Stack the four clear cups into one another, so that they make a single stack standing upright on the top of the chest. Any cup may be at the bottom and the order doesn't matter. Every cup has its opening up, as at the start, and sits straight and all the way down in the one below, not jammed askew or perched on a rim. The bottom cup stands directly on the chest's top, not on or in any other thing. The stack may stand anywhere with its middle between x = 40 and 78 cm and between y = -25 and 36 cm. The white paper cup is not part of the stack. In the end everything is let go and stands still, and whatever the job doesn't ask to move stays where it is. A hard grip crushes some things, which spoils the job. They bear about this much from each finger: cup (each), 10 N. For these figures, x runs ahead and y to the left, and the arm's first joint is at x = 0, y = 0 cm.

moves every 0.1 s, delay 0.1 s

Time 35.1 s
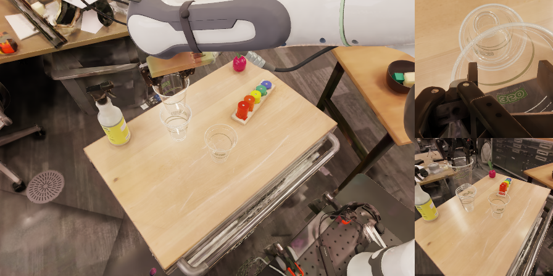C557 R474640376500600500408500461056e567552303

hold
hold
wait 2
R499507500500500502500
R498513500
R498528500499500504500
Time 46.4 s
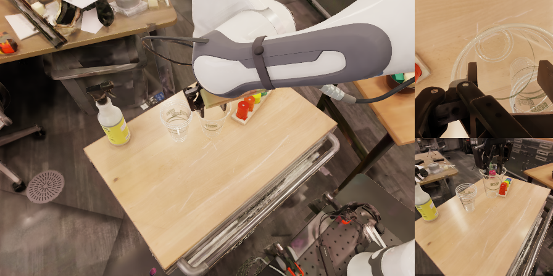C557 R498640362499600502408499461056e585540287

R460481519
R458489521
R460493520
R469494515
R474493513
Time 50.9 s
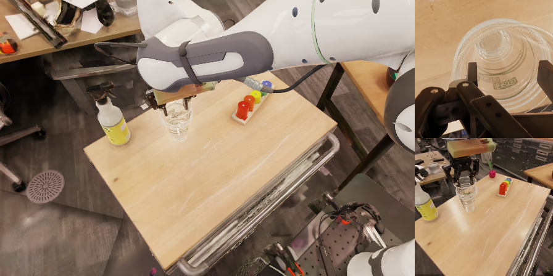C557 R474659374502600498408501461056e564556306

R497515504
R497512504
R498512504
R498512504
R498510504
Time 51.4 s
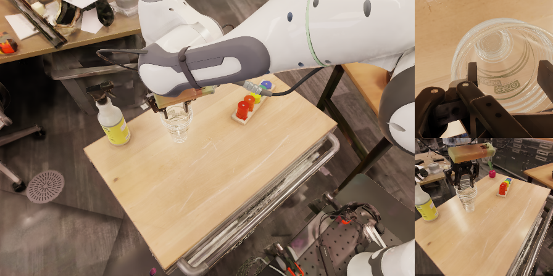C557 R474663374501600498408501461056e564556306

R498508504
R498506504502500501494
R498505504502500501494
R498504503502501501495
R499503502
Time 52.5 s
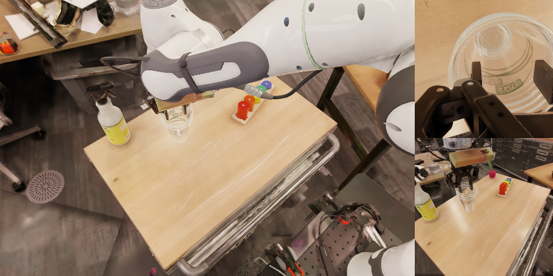C557 R474665375500600500408500462050e563557306

R500488499
R500474500
R500460500
R502448499
R503441497
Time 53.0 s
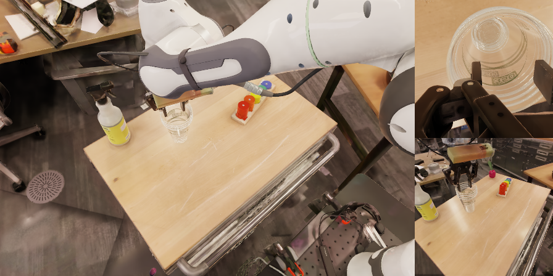C557 R473658375499600501408500462050e564555305

R504445496
R504452495
R503464495497500499537
R503474495497500499537
R502484495497500499534
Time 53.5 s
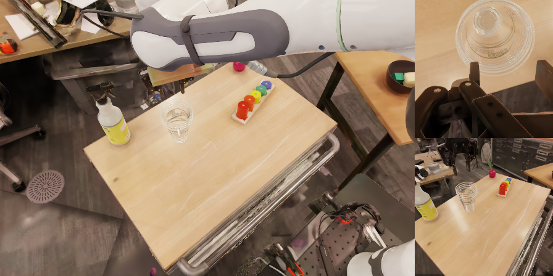C557 R473642376499600502408500462062e567552302

R502490495497500499524
R502493495497500499516
R502494495497500499506
R501494495
R501494495
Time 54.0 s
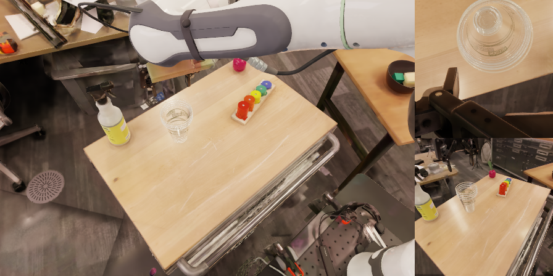C557 R474641375500600502408501462087e567552302

R500494496
R499496497
R499498497
R499500498
hold
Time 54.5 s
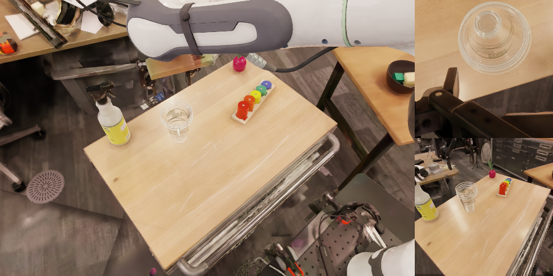C557 R474639375501600500407501462087e567552302

hold
hold
hold
hold
hold
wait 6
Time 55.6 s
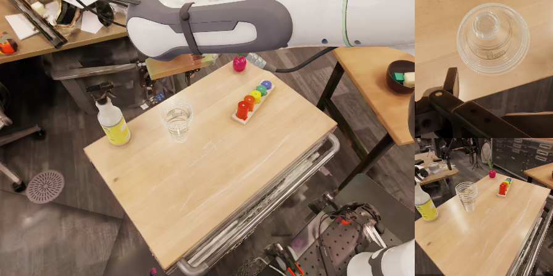C557 R474639374501600500408500462087e567552302

hold
hold
hold
hold
hold
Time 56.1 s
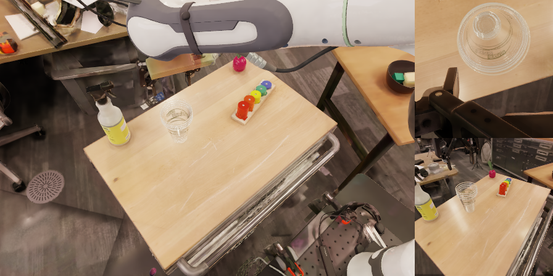C557 R474639374500600500408500462087e567552302

done
